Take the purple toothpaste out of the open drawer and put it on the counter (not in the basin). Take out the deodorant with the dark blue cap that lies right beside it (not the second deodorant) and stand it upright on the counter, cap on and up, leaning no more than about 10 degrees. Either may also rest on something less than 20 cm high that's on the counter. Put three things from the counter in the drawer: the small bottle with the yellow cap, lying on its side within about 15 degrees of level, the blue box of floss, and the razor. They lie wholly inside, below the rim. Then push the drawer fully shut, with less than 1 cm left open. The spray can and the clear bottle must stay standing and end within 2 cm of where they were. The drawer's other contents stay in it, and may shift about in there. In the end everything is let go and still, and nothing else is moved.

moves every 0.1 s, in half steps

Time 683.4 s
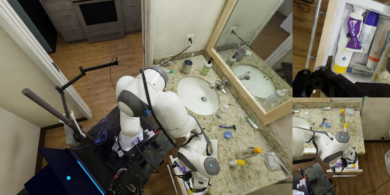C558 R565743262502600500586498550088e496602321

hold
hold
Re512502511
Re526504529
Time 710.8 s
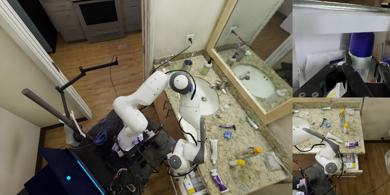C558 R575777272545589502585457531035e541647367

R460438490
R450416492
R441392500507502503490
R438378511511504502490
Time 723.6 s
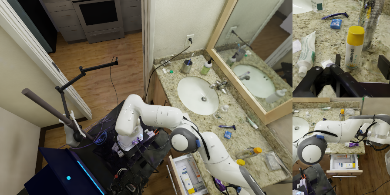C558 R633726261537544582591500459065e543659296

R499504503
hold
hold
hold
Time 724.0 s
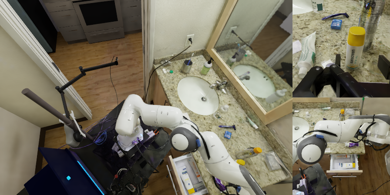C558 R633726261537543582591501459065e543659297

hold
R502504503
R507508510
R512516526
R518524539
R523528550
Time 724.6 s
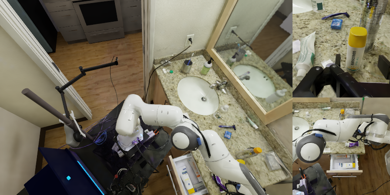C558 R634728264536544582591501460065e544659299

R524528551
R522524545
R517514530
R513508520
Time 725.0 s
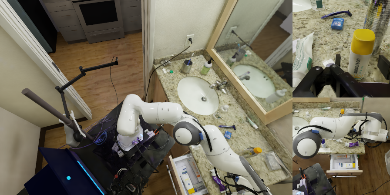C558 R637732271535545582592501460065e546659304

R514506515
R513504513
R514506515
R518506517
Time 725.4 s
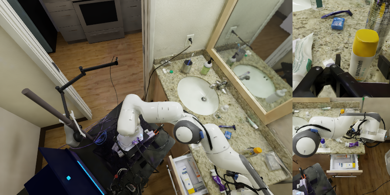C558 R637733273535546582592501460065e547658305

R516502514502504496500
R518502512502504496500
R518502512504504495500
R515500509504504495500
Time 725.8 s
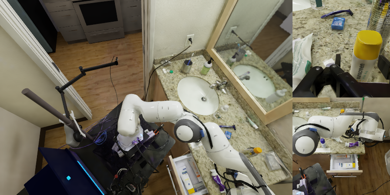C558 R638734275534546582592502461065e547658307

R516498506504504495500
R514496503504504495500
R514494500503504493500
R514494500503504493500
R514494500503504493500
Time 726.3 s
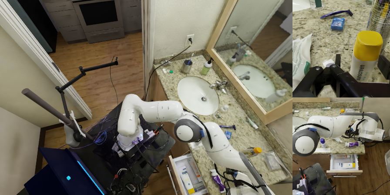C558 R638734276535545582592501460065e548658307

R513496501502504496500
R507498500
R504498500
hold
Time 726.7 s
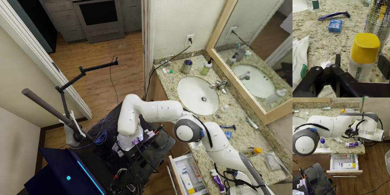C558 R640734276537544582591500459065e548658307

hold
hold
R499500498500500500460
R499500498500500500460
R499500498500500500460
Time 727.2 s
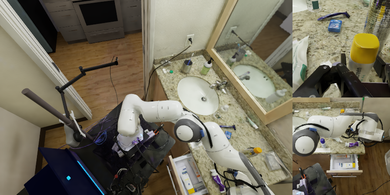C558 R640734276537544582591500459043e548658307

R499500498500500500460
R499500498500500500463
R499500498500500500463
R499500498500498500463
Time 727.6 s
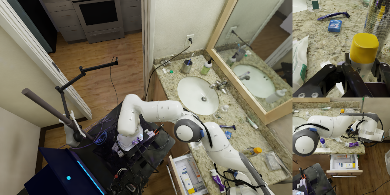C558 R640734276537544582591500459036e547658307

hold
hold
hold
hold
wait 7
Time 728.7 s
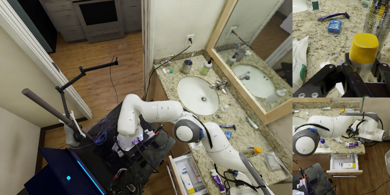C558 R640733276537544582591499459036e547658307

R498504501
R498504501
R498506501
R496496498
R497486495
R490460488
R481438481494500502490
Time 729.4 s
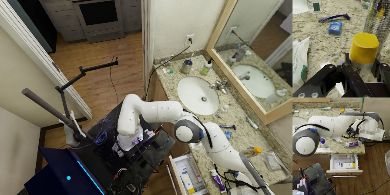C558 R639732275537543582592499460036e547657306

R462416477484500501490
R445402478476498499490
R423402488463498495490
R407408500457496492490
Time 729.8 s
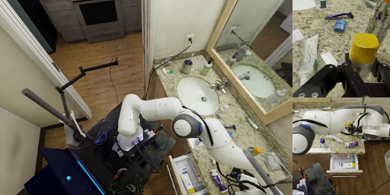C558 R632720269533554577593494464036e545649310

R397432510451498491490
R395452515450498489490
R419476519465502489490
R417500518467500490490
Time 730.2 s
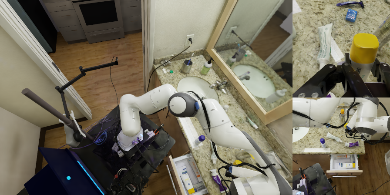C558 R620712269532570563594483471036e541635326

R409520511465500489490
R419524504469500492490
R416526507467498490490
R413526509465496489490
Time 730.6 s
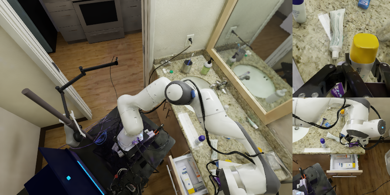C558 R610717268533580551594476477036e538631338

R421522506467498490490
R414524508466498488490
R409526506464496488490
R418522505467496490490
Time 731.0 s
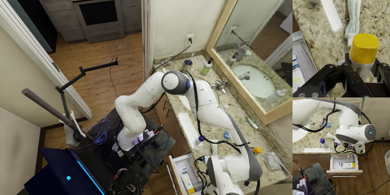C558 R599723267533587537594470485036e535629349

R417528504465496489490
R418536503462496489490
R432530498465498487490
R434542497462498486490
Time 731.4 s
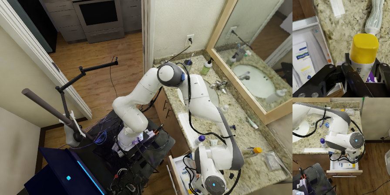C558 R588729267535591524594466494036e531628360

R436550494458498487490
R443546489460498490490
R442554487457498492490
R443562485455498493490
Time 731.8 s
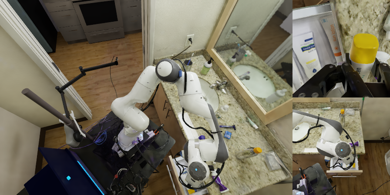C558 R582737267539591509592460503036e528630368

R447556484458498494490
R443560485456498495490
R443554482456498495490
R445550481458498494490
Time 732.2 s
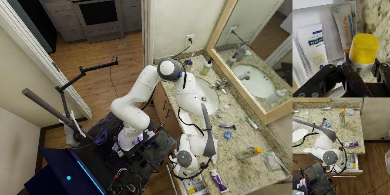C558 R576748267542590494590459513036e529636375

R453530483467500497490
R458520482470500498490
R465512482473500496490
R468510483473500496490
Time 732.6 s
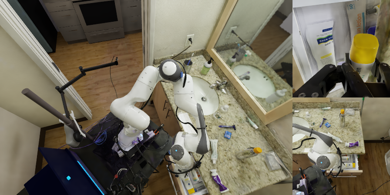C558 R573755266544589485589459519036e529642380

R464508485476502496490
R466504484479502497490
R469500485482502498490
R471498485482502498490
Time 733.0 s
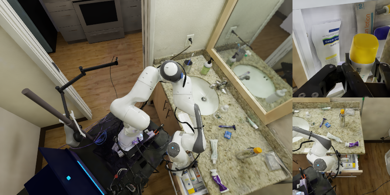C558 R570759266544587480589460522036e530646383

R471496485482502498490
R470496486481502496490
R472490487483502496490
R475486487486502497490
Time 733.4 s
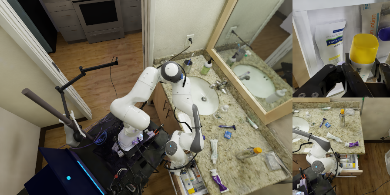C558 R569761266545586477589461525036e530649384

R478480488489502498490
R480478487489504498490
R481478489491504497490
R481478489491504497490
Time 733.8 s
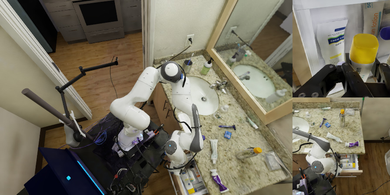C558 R568761265545586475589461525036e530650385

R483480492492502498490
R490482495
R495486496
R501492497
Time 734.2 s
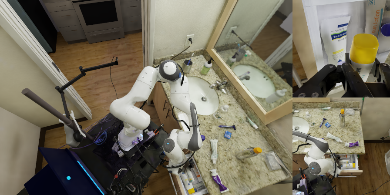C558 R566758264545585472589461526036e528650387

hold
R502502496
R503502498
R503502498
R503502498
R503502498
R503502498
R503502498
R503502498
R503502498
R503502498
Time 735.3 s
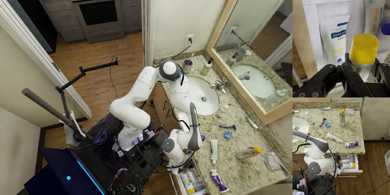C558 R566758264545585472589461525036e528650387

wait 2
R499504503
R498504504
R498504504
R499510506
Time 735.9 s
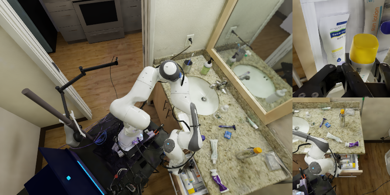C558 R567758264545585472589461525036e528650387

R503516508
R509530511
R515540512
R518552510
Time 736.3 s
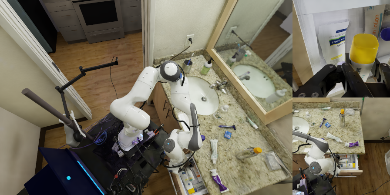C558 R568762266546585474588460525036e529652387

R519554504
R513540499
R513534494
R512528492
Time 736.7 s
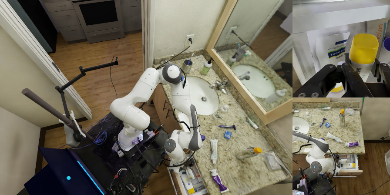C558 R571769268545585474588461526036e531656386

R512528492
R507520493
R505518492
R503516493
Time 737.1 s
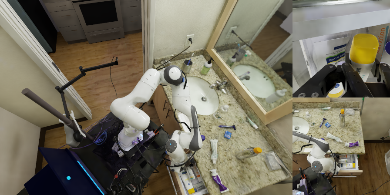C558 R572772268545585474588461526036e532659386

R503518493
R504518495
R503516493
R503514493
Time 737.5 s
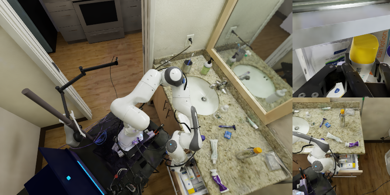C558 R573775268545585474588461526036e533660386

R500510493
R500506493
R497502492
R497500492
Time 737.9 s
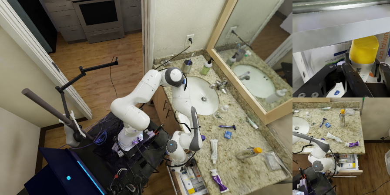C558 R574776268545585474588461526036e533662386

R496500493
R497500495
R497500495
hold
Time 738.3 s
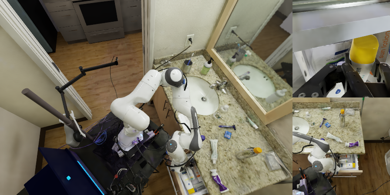C558 R573776267545585472589461526036e533662386

hold
hold
hold
R501500502502500499514
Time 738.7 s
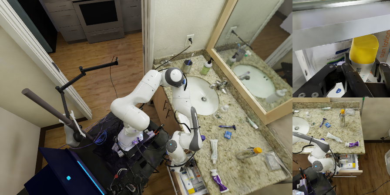C558 R573776267545585472589461526036e533662386

R501500502502500499509
R501500502502500499509
R501500502502500499507
hold
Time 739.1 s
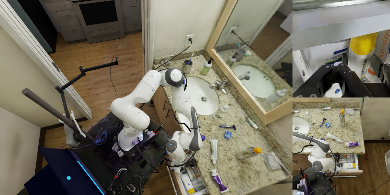C558 R573776267545584472588461526045e534662386

hold
hold
hold
hold
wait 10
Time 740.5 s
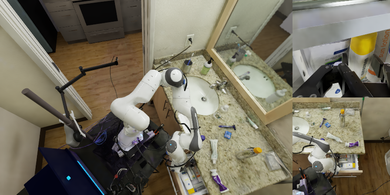C558 R573776267546585472588460525045e534662386

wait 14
R496494500
R494488502
R487472499
R482454498
R475426495
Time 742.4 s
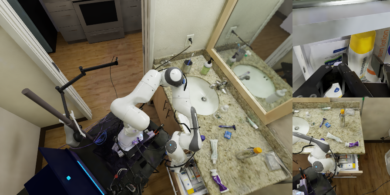C558 R572774267545585473589462527045e533661386

R469402492
R478386502502500499500
R492378517504496500500
R530382540507490503500
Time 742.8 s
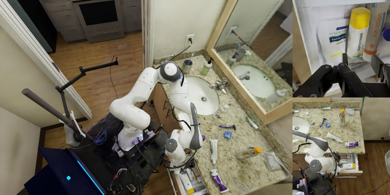C558 R567759265542587472590466529045e527654389

R563390557507484507500
R590400570507478510500
R610404572503474512500
R617416563502474511500
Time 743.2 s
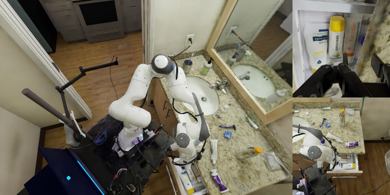C558 R576747276536592481589473538045e518644392

R617424553501476509500
R610434545500478507500
R608442542502480506500
R611444543502480506500
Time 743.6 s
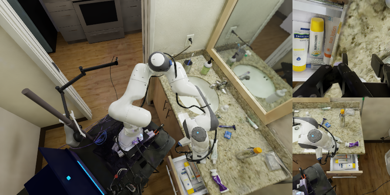C558 R587741284529595486585480548045e515642393

R613446546502478506500
R616446547502478506500
R617448546502478506500
R618448543503480508500
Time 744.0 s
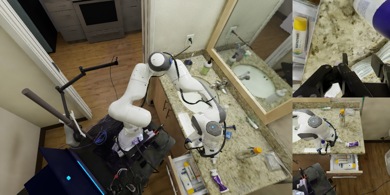C558 R599737293523597491581486557045e516642392

R620448542503480508505
R621450541503480508505
R621452541500478507505
R621460543500478507513
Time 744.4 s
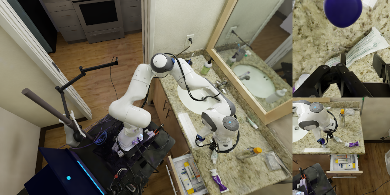C558 R610733300517598495575491565050e520642389

R623466547501478509512
R621472548501478509512
R621480548499478510514
R621486548499478510513
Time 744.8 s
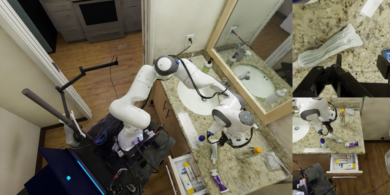C558 R623731308510600499568494573068e525643385

R616490544499480510513
R596492531497484507500
R586496523496486505500
R577498519496488505500
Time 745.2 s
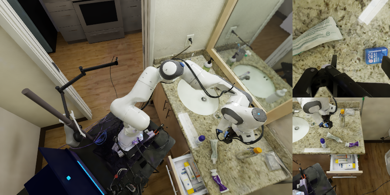C558 R632731314505600502562496579075e531644380

R572500520496490505500
R569500518495490503500
R562500515494492502500
R555500512494492502500
